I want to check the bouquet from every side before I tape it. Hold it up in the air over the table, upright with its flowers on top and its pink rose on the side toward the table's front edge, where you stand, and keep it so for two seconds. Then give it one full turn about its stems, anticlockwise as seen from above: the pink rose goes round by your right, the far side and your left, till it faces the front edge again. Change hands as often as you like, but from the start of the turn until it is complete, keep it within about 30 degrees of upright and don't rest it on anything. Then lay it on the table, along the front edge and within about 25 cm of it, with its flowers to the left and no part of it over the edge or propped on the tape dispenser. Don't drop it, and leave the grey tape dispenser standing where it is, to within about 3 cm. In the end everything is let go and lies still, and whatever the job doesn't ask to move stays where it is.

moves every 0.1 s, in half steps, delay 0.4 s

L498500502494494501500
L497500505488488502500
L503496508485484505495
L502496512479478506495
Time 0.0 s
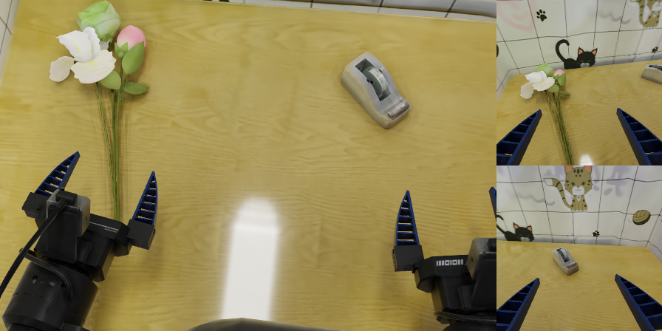C572 R567692301498524597600498503102e568647170 L459698313527526593596497473102e427653189

L503494518476480504494
L502494524476480502500
L495496531474480503494
L496498535474482501495
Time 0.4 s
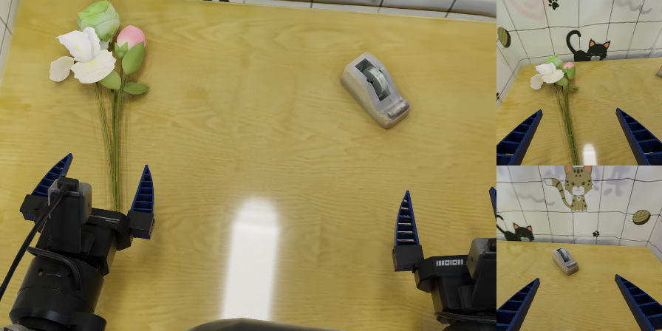C572 R567692301498524597600498503102e568647170 L457699314514537592599498486099e417652195

L493498540471486499492
L491500540469488497494
L490498536469492497491
L491504528469496497494
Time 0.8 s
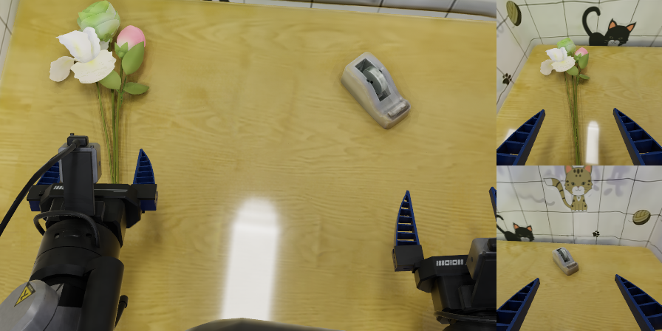C572 R567692301498524597600498503102e568647170 L455700318499555583600500502092e415657209

L489506518469500495491
L488508510468502493494
L487508504468502493492
L490510500468502491494
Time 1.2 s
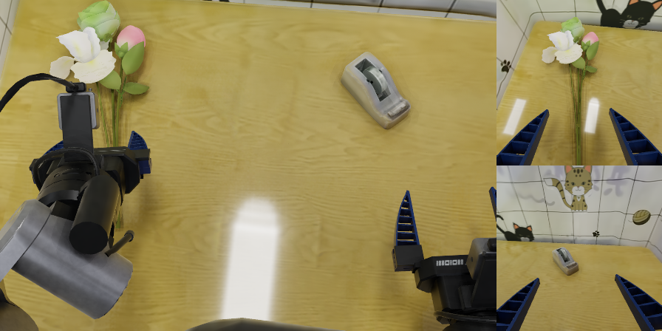C572 R567692301498524597600498503102e568647170 L453702324494574567600500509081e418660227

L490512502470502491492
L490510504477502494495
L492508503483500495500
L494504503489500496500e484484525
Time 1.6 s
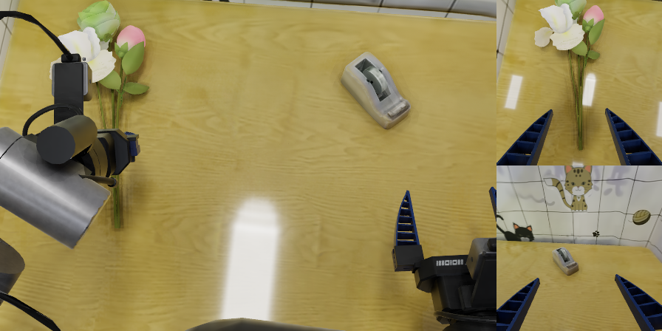C572 R567692301498524597600498503102e568647170 L452705324500589546600497507070e418659240

L495504505491500495500e480480526
L495506505489500496500
L497508505487500496500
L495506505487500496500
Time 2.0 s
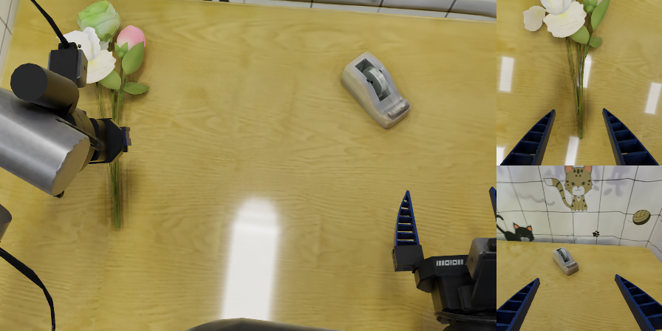C572 R567692301498524597600498503102e568647170 L451708324505595531599493507064e419657248

L495504505491500497500
L497500505e486486511
Le485488505
hold
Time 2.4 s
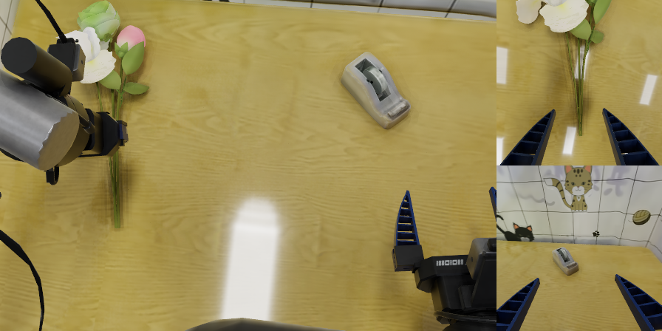C572 R567692301498524597600498503102e568647170 L450709324508597522599490508064e417654252

hold
hold
L500516512502500500492
L502534522502500500492
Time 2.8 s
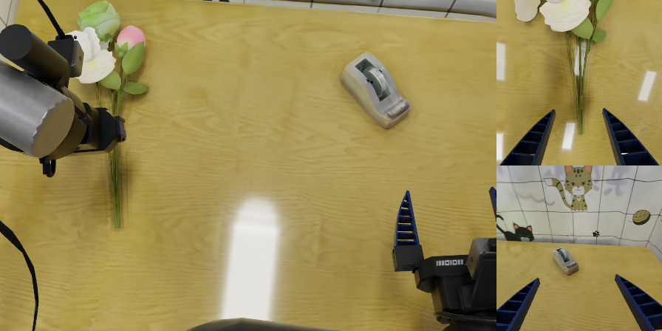C572 R567692301498524597600498503102e568647170 L450710325509598520599489508064e416652255

L504550524500500500487
L504552524500500500491
L503538516
L502530514498502500491
L503528516500502500491
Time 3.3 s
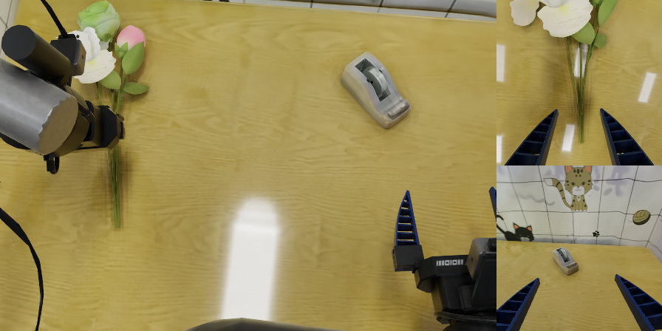C572 R567692301498524597600498503102e568647170 L450714328509597521599489508055e417652255

L504526513
L504520510
L503516508
L503514504
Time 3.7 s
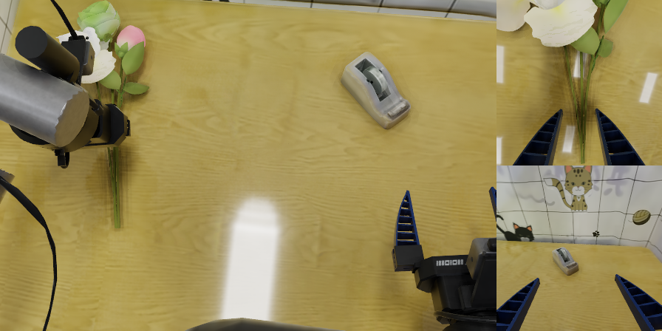C572 R567692301498524597600498503102e568647170 L450722332509597520599489507042e420652258

L502512502
L502510502
L502506502
L502506502
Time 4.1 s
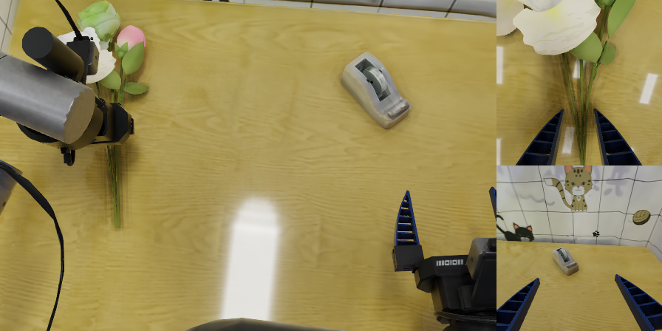C572 R567692301498524597600498503102e568647170 L450726334509597521599489507040e422653259

L502508502
L502508502
L502506502500500500490
L500504502500500500490
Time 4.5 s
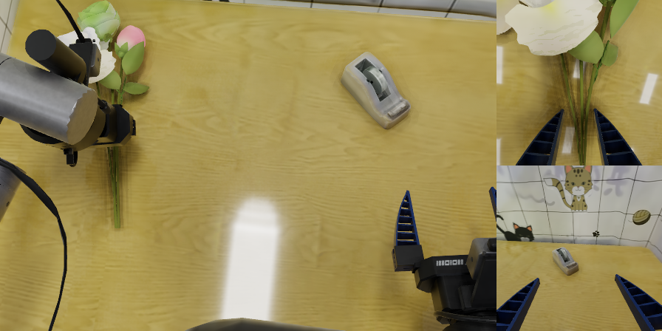C572 R567692301498524597600498503102e568647170 L451728334509597521599489507040e423653259

L500502500500500500465
L502502500500500500470
L502500500500500500476
L502500500500500500476
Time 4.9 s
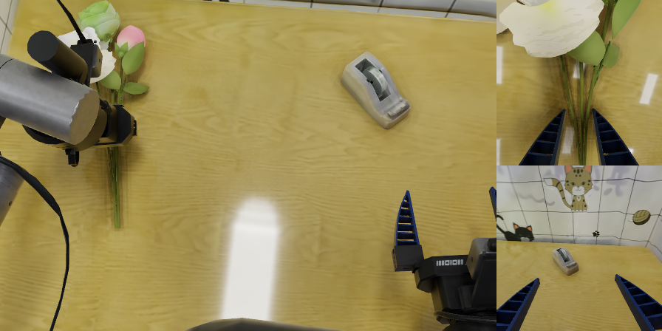C572 R567692301498524597600498503102e568647170 L451729334509597521599489508033e423653260

L500500500500500500476
hold
hold
hold
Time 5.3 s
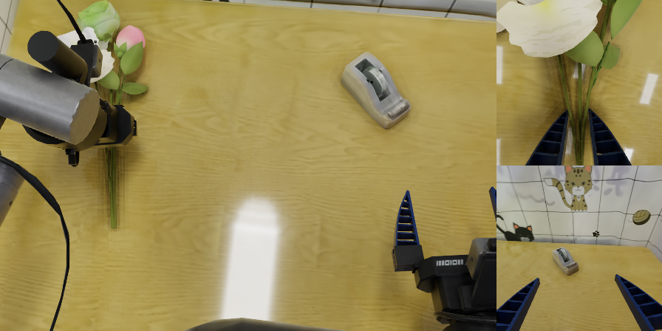C572 R567692301498524597600498503102e568647170 L451730334509597521599489507025e423653259

hold
L502490498505494503490
L504480497509488506490
L509466494517484507490
L513454492525480506490
L518450487531486501490
L521450482534492498490
L525450479536494496490
L528450477536496496490
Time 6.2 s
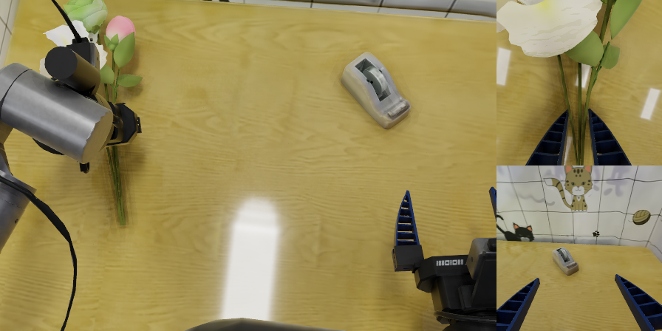C572 R567692301498524597600498503102e568647170 L452724335502595531598492517025e423655254

L532450476535500494490
L538450473535504494490
L539452469535508492490
L543454466533512492490
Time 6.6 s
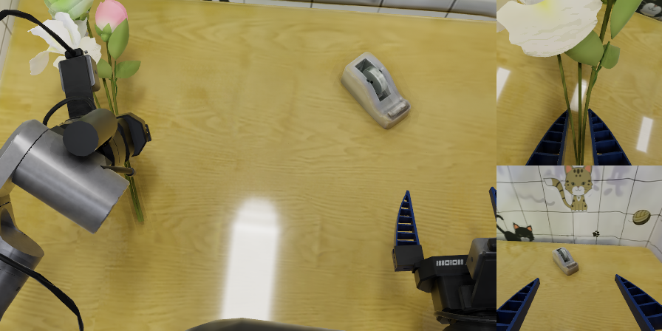C572 R567692301498524597600498503102e568647170 L456712332500583555597486521025e421660240

L540460464531514493490
L545462466531516491490
L544466464529518489490
L542466464527520489490
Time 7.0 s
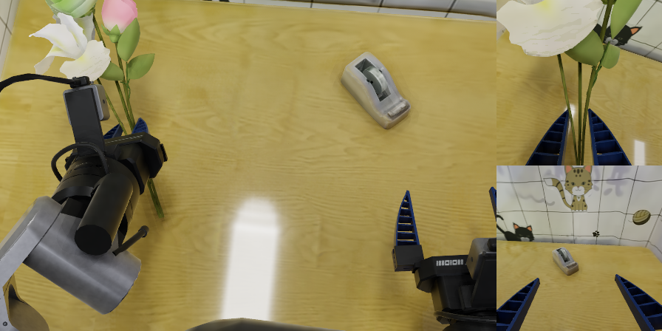C572 R567692301498524597600498503102e568647170 L464701328507565576596476512025e420661224

L540470464527520491490
L539472467527522491490
L539478467523524490490
L536476471523524492490
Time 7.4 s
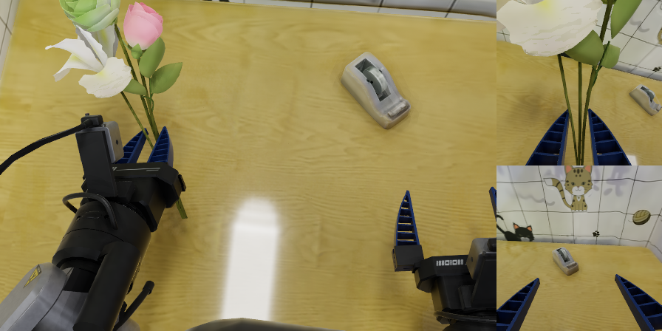C572 R567692301498524597600498503102e568647170 L475691321522544587594467493024e419658209

L534478472523524492490
L532480472523526490490
L528480475523526492490
L526480477521526492490
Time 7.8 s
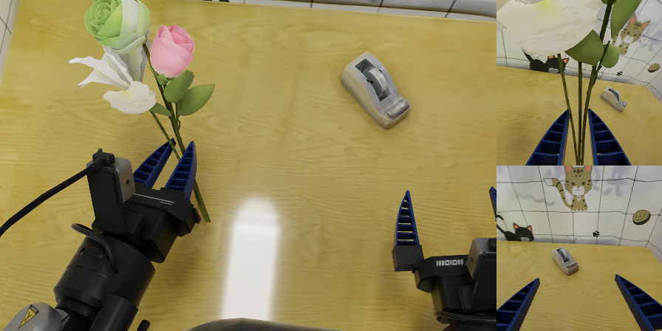C572 R567692301498524597600498503102e568647170 L484684315541524588588464469024e419655200

L527482479521528492490
L527482481521528492490
L525482481521528494490
L525482481519530495490
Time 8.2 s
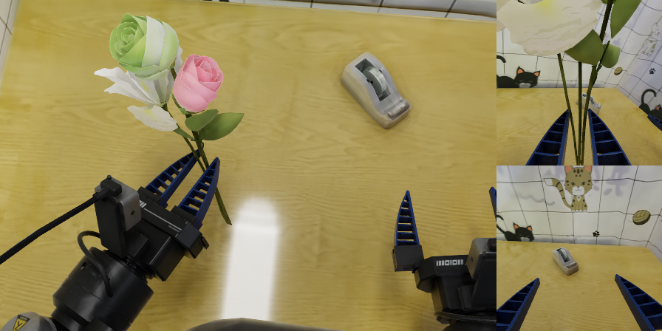C572 R567692301498524597600498503102e568647170 L493679308559505580577465446024e421655197

L523484482519532495490
L522484484520532497490
L520486486518532499490
L522486484518534499490
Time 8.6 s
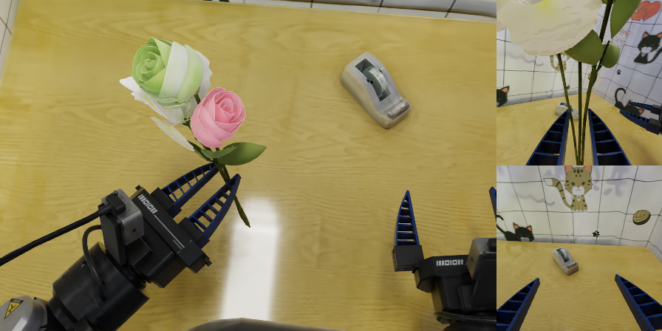C572 R567692301498524597600498503102e568647170 L499675303575490565560471426024e420657202

L522488484516534499490
L520490486514534502490
L518492487513536504490
L516492489513536506490
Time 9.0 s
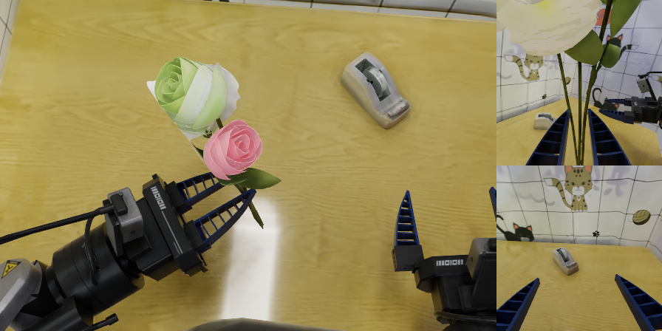C572 R567692301498524597600498503102e568647170 L504671299588480543539480410024e416658214

L510496496509520505490e503498542
L508496497507520505490e505496538
L509496492507524507490
L508496499507520507490
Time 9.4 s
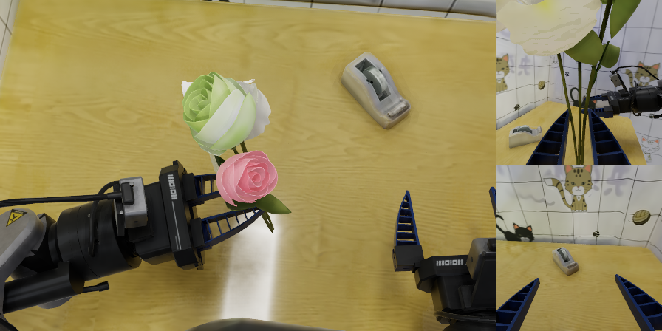C572 R567692301498524597600498503102e568647170 L509669295596478516514490402024e413658229

L507500495505520507490
L507500495504522510490
L508498497506522509490
L504498499505512505490
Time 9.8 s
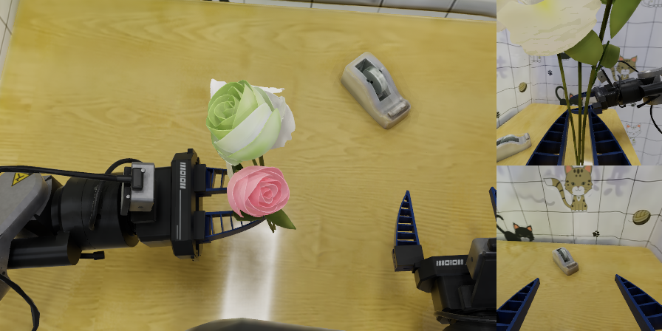C572 R567692301498524597600498503102e568647170 L511669293598482499498495400024e414657240

L504500497503514508490
L505502493502524512490
L504498499503516508490
L501498504
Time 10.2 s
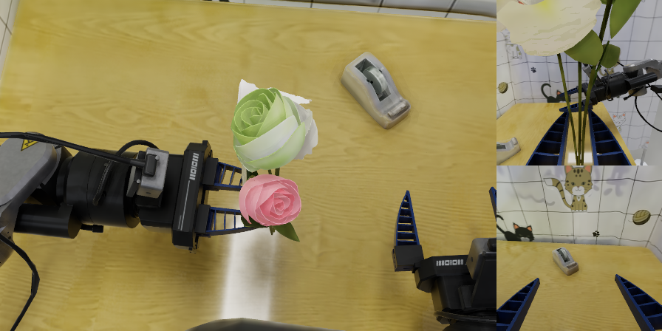C572 R567692301498524597600498503102e568647170 L512669292598487484484498401024e415654249

hold
hold
hold
hold
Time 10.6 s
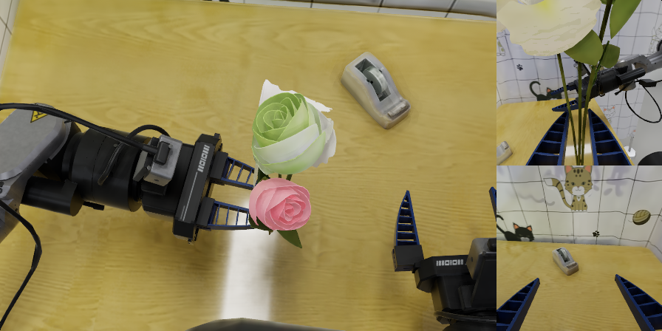C572 R567692301498524597600498503102e567647170 L513668291596492474473498404024e416652255

hold
R492498499502496500500
R482498501502494502500
R475500498503492504493
R467498498505488503493
R469498497506488501491
R467498498506490501494 Le491490508
R467498496505490503492e498502500 Le490488510
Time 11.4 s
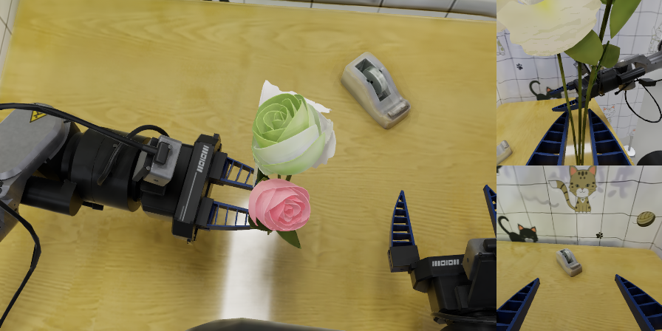C572 R564692301494523597600498507101e565648170 L513669291596493474473498404024e416651255

R466496494505488505494e510500500
R462498492505486503492
R460496495506486501495
R462494494507486503492
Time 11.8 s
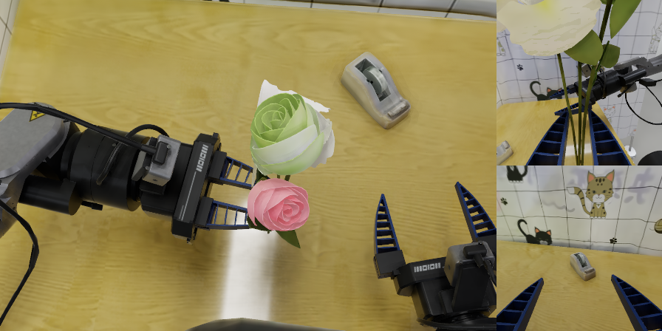C572 R556691301485518597599499516090e559649170 L513669291596493473473498404024e415651256

R464494494505488503494e515500503
R466496492505488503492e521500502
R459498489507486503495
R462496490506486501492
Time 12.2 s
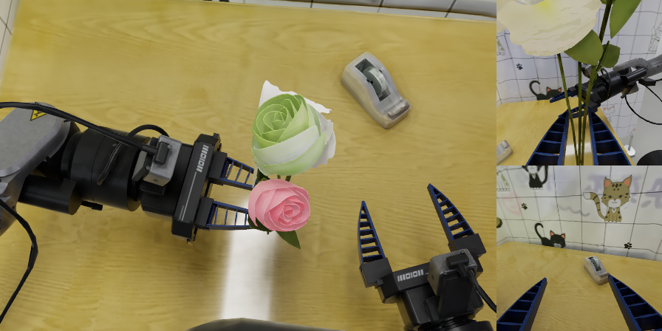C572 R548690299474513596597500526081e560649171 L513669291596493473473498404024e415650256

R464494490505488503494e515502505 Le491490508
R461494488507486503492e521500504 Le491490508
R459498485506484501494
R461496487504486501492
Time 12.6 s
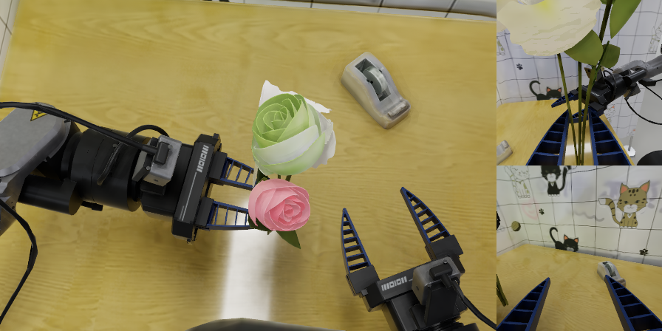C572 R541689297466509593594500535072e562649171 L513669291596493474473498404024e414650257

R463494484505486503495
R467496484507488503493
R471498487504490501495
R483498495502494502500e521500506 L501502518500490502490
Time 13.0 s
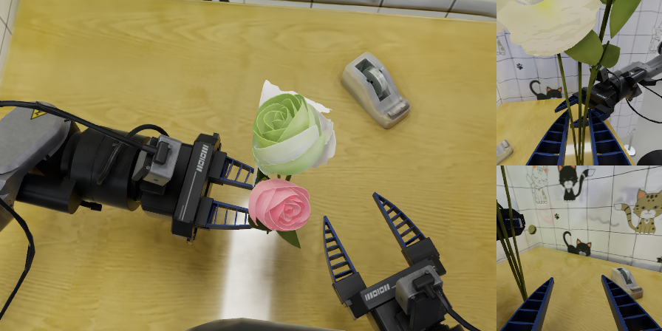C572 R533687295457504590590500543063e564650172 L513669291596493474473498404024e414649258

R494498499e525500506 L504506532500482502490
R496504503 L504504548500472500490
R499500508 L506502560500464498490
R496498523 L507498562500462498490
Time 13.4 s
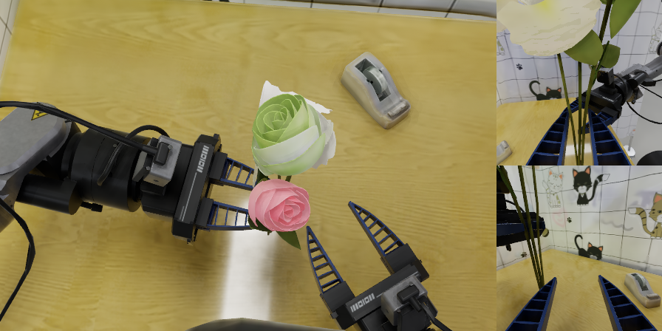C572 R527686292450500587587500550056e564650173 L513669291597493475475498403024e413649257

R490498536 L507496562500462500490
R481496552 L506492558500464500490
R475496563 L505492554500466498490
R480494548e516518544 L504494534500478498490
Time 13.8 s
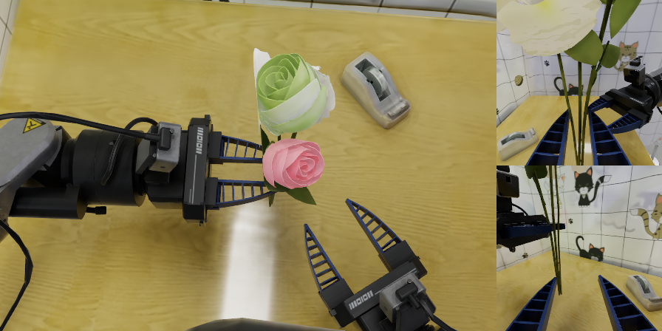C572 R527686293449500586586500551056e568651175 L514670303600494497497498400024e412651253

R480494548e516516546 L503494528500480500490
R475500557 L502494536500476500490
R473494564 L504492534500476500490
R473494566 L504494534500476500490
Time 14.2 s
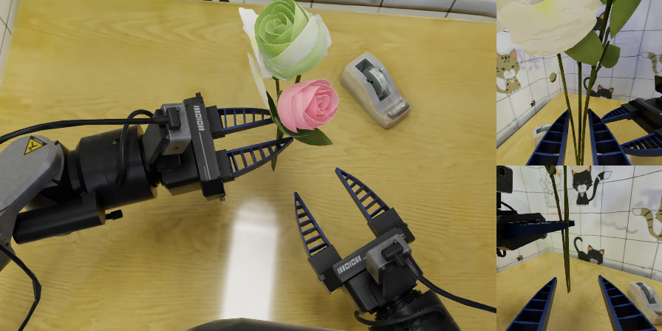C572 R524685304449500586586500551056e569655183 L515669315597494522522498402024e412654247

R473494568 L504494532500474500490
R475494565 L505496530500476500490
R480496558500498500487 L504496526502478498490
R484498549500500500487 L504498522502480500490
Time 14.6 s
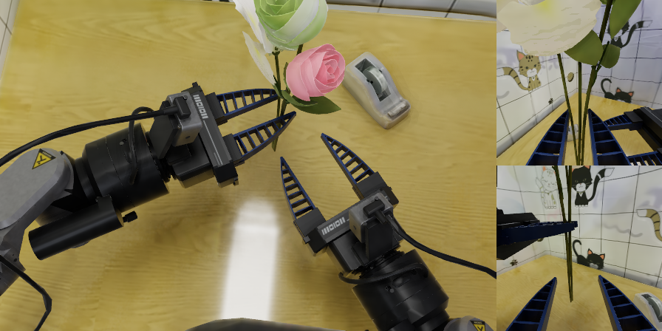C572 R519685315449500586586500551056e571658193 L516668322592494538538498408024e414656243

R487498539500500500493 L503500518500482500490
R489498530 L502500514500486500490
R492500526 L504500510500490498490
R495500515 L503500506
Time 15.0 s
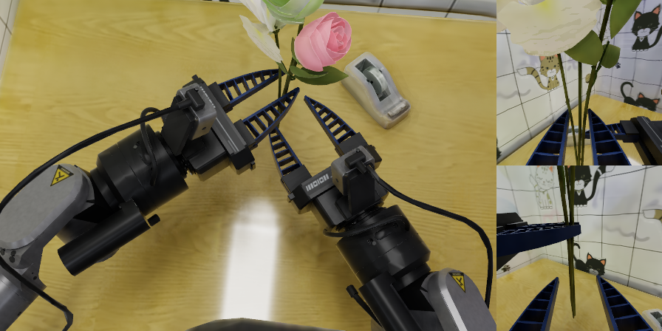C572 R515685328449500586586500551047e570661205 L516667329584494554554499416024e418659239

R496500513500500500490 L501502506500492500490
R498502513500500500490 L499502508500490500490
R498500513500500502494 L501500506500492500490
R500500512 L499500508500492500490
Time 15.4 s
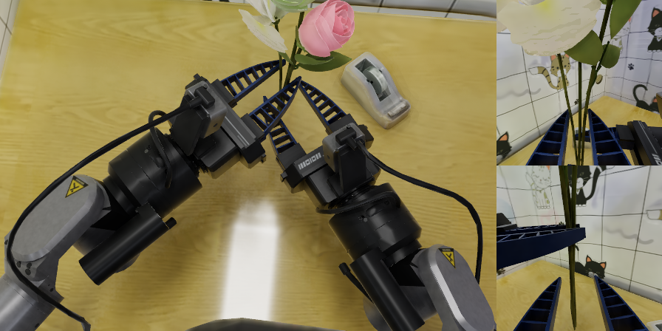C572 R514685333449500586586500551044e569661211 L517667332579493561561498421024e422661236

R498500513e507498515 L501502506500492500490
R498500513e509498515 L503502506500492500490
R497504509 L501500506500492500490
R499504506 L501498504
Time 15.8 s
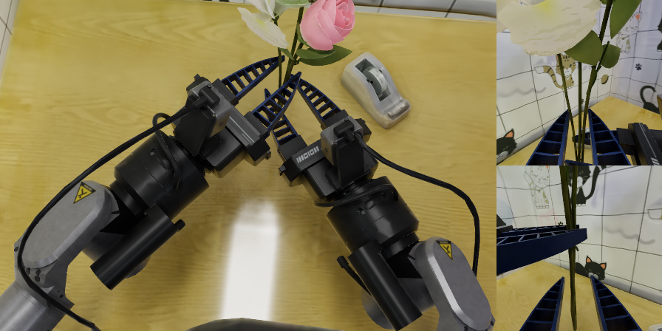C572 R513685335449500586586500551035e568662213 L516668333575494566566498425024e425662234

hold
hold
hold
hold
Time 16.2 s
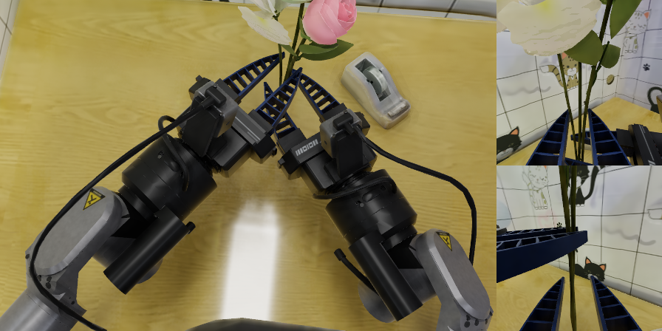C572 R513685338449500586586501551034e569661216 L517668335571494570570498429024e427663233

R498498498500500500466
R495500495500500500466
R493500495500500500480
R495502495500500500496
R495500495
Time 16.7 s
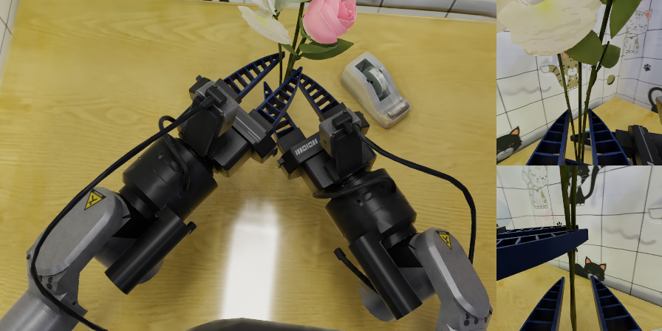C572 R513685338449500586586500551027e569661216 L517668335571494570570498429024e428663233

R495500495
R495498493500496498496 L502500498500504500525
R494498489500492500496 L501498494500508500525
R496494474502478500496 L491494469498522500519
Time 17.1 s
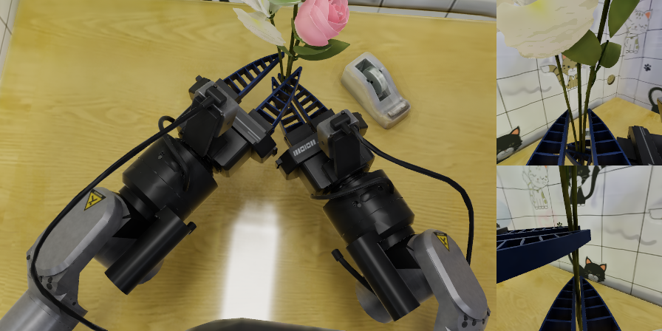C572 R512685337449500586586501551005e568661216 L517668335571494570570498429024e428663233

R500488464502466500496 L482492446498534502500
R507490460501464496496e586466530 L469506440501534504500
R507492460501468496496e572466528 L465518441500532502500
R505496469499476496496 L468522459498522502500
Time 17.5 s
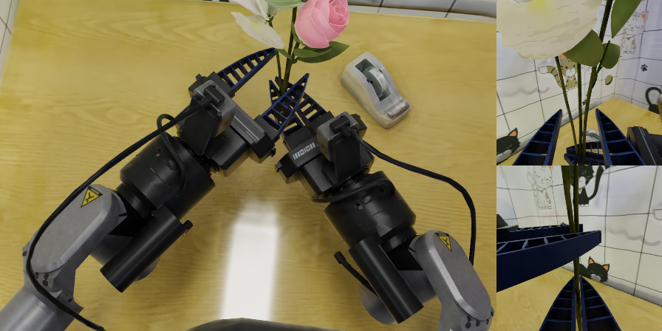C572 R511684335445499583583501555005e572660216 L516667333574494567567498425046e425662234

R506496464500474498496 L473532462498524502500
R506490452502468498496 L478544453498532502500
R509496470502480498496 L479536475499520504500
R504494465500476498496 L492536477498522502500
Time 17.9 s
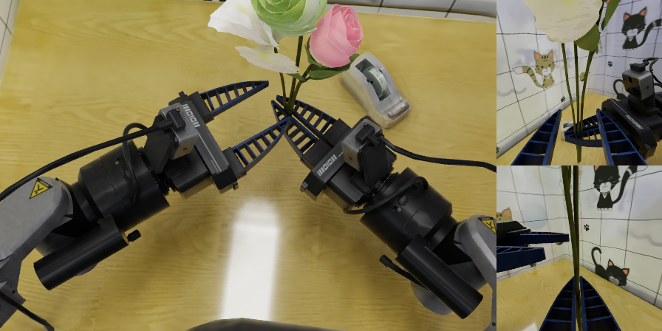C572 R512682327427499568568500573005e586655221 L511668321588494547547499412047e413657236

R501492447500466498496 L500550464500534502500
R504490442502464498496 L499558462500536502500
R499490437500464498496 L501552461498536502500
R495490436499464496496 L521538458498536502494
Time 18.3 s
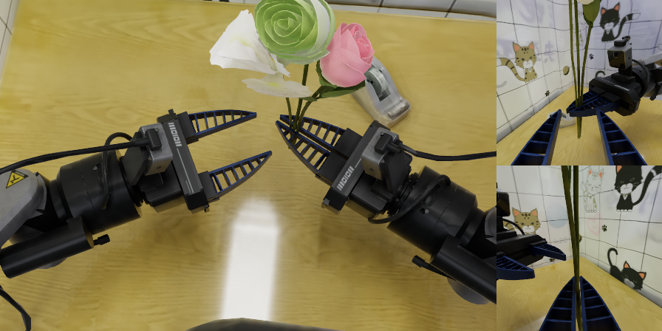C572 R512680319415499553553499585005e593650225 L508675313595496530530499405047e411655239

R495490438501464496496 L541526454500536502494
R498496464502478498496 L531512470500522502500
R499498472500484498496 L526500473500518502495
R498496464500480500496 L526496465500520502495
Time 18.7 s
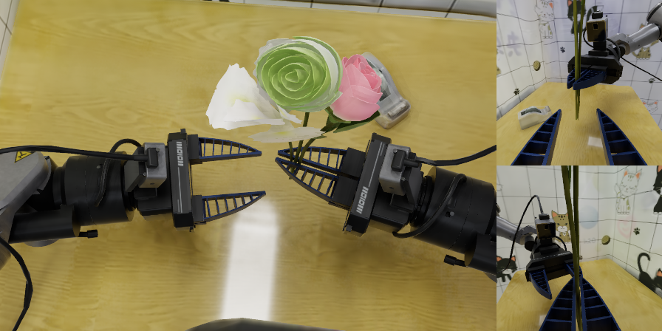C572 R512677306404499529529499596005e597645230 L508686304600497504504499400046e416655249

R498496466500480500496 L528494465500520500500
R497498474500484498496 L523496470500516500500
R500500486500492498496 L513498483500508502500
R500500488500494498496 L505498485498508502500
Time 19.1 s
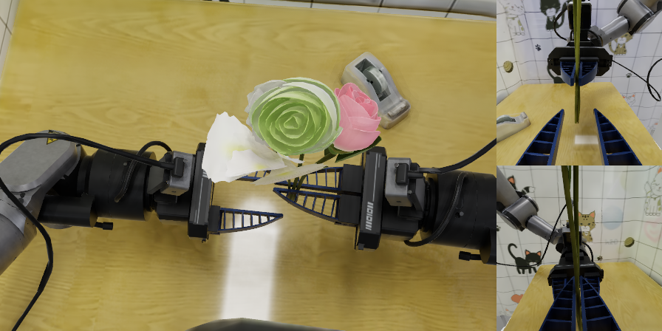C572 R511676297401500512512498599005e598643234 L515688297599499487487500401039e422654256

R501500482500490498496 L503498481498510502500
R499498482500490500496 L501498482500510500500
R500498488500492500496 L501498484500508500500
R500500488500494498496 L502500487500506502500
